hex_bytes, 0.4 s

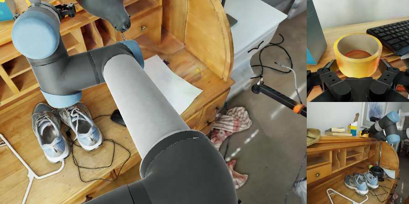R -286 434 588, -28 44 85, 95 0 31, 82. Camera 1015, 0 83 56, 100 0 0

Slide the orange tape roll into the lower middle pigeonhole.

7F48038008158087F78BA
